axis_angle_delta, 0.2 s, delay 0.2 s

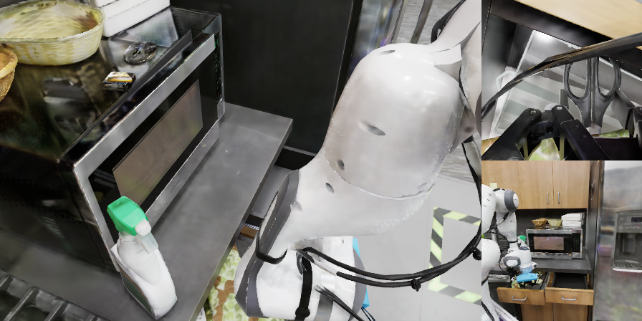R 379 147 -97, 4 3 -100, -70 71 0, 50. Camera 187 468 694, 54 -47 -70, -66 -75 0

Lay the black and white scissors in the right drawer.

position: 0.6 -0.7 6.0; rotation: -0.90 -0.44 0.00 0.2; gripper: 1.1
